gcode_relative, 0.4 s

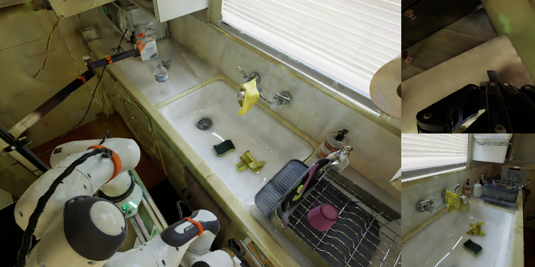R 269 -460 51, 53 -8 -84, 41 89 18, 0. Camera 60 -463 1006, 36 50 -79, 81 -59 0

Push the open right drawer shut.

G91 G1 X15.4 Y0.1 Z0.0 A-0.1 B0.0 C0.2 S0.0
